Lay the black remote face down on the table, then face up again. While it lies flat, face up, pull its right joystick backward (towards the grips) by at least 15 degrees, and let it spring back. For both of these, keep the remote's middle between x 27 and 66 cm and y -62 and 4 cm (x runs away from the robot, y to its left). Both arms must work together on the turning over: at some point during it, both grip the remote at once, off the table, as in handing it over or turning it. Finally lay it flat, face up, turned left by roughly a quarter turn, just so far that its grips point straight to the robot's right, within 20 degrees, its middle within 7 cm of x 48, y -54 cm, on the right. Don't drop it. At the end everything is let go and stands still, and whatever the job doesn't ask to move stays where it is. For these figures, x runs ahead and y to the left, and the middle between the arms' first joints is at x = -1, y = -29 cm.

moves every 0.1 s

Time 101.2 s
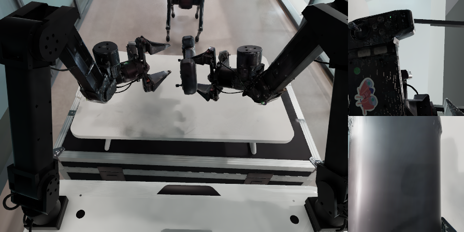C549 R512621397416526548520596482079 L497612403588501548499400505088

R499489498507495483490 L468518484495502519500
R499490500507495481490 L465521485495502522500
R499493499506495480490 L464525484494501523500
R499496499505495480490 L465528483494502523500
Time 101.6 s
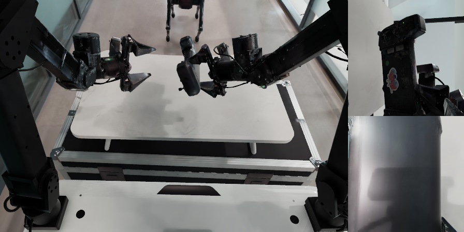C549 R514622397424547546545588484079 L484612400585522548524403502088

R498496499504495480490 L465528483494502523500
R498494500505495482490 L464527483494502521500
R498494501505496483490 L463526484494502519500
R497492501505496489490 L473523487494501514500
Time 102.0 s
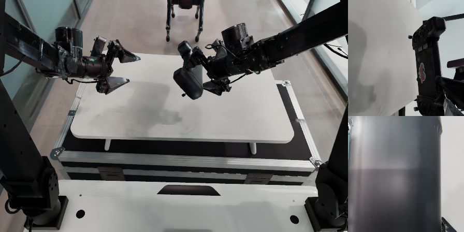C549 R515624397437565544566574486079 L471617397578542547547412501088

R496492502504496488490 L487518489493501507500
R496493503504496485490 L497513491493500502500
R496495503504496482490 L499510493494500501500
R497501501503496481490 L499510493494500501500
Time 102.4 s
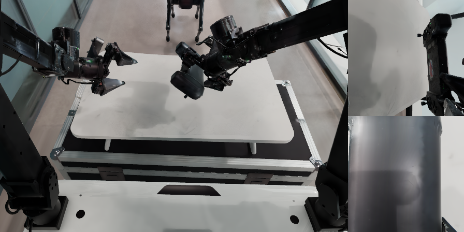C549 R515625397452576543581557489079 L469618396576545547550414501088

R498504501502496480490 L499511493493500500500
R498503502503496481490 L499511493493499500500
R499503503503497481490 L499508495495499500500
R499503503503497481490 L499506497496499500500
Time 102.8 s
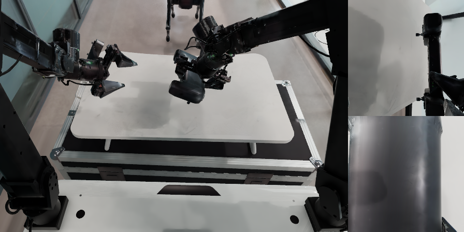C549 R516629397472587542594534492079 L469620395576547545550414504088

R499504503502497480490 L500505498
R499505503502498480490 L500503499
R500506503503498479490
R501507502503498479490
